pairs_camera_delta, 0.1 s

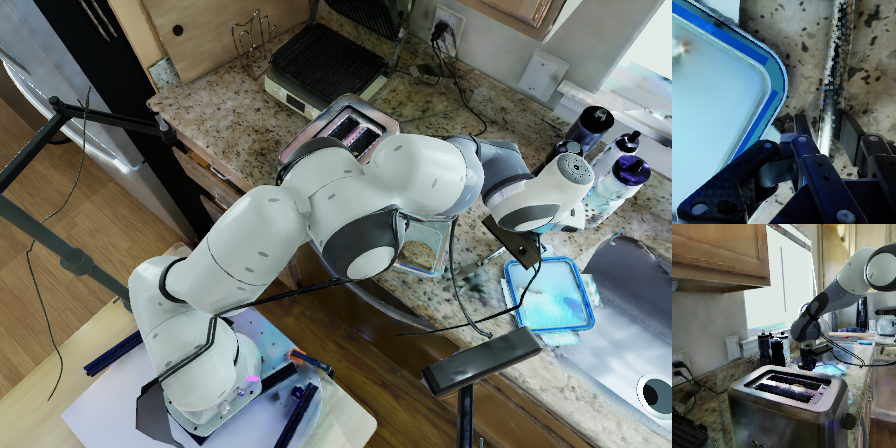R 426 53 1055, 2 45 89, -55 -74 38, 27. Camera 984, -1 -45 -90

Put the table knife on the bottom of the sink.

position x=-2 y=-1 z=+6 rotation rx=+0.0 ry=-0.1 rz=+0.3 grip=-2
